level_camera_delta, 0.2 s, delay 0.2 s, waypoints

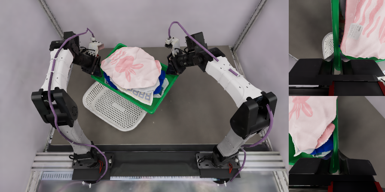R 94 633 497, -68 63 37, 58 16 80, 13. L -259 661 510, 47 83 32, 79 -23 -57, 14. Camera 860, -3 87 49, 100 4 0

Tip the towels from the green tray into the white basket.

R439490515516498491487 L440497512511501497486
